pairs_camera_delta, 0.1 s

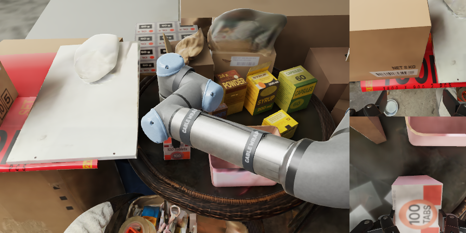R 5 75 989, 5 69 72, 4 72 -69, 62. L -525 4 559, -1 25 97, 100 0 1, 88. Camera 848, -2 -69 -73

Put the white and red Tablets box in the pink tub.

R: position x=-1 y=-16 z=-17 rotation rx=-0.1 ry=+0.0 rz=+0.0 grip=-40
